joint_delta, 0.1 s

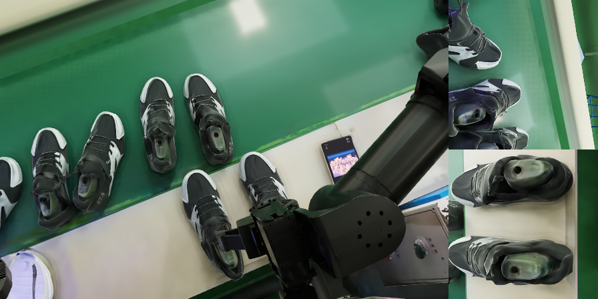R joints -90 -39 106 -151 35 25 92, 249 -46 179, 29 1 -96, 0 100 1, 94. L joints 26 27 46 -132 14 52 -52, 373 440 165, 78 -30 -56, -36 -93 0, 94. Camera 207 25 943, 23 -9 -97, -38 -92 0

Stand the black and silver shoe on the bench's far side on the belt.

R496605547565499558470500
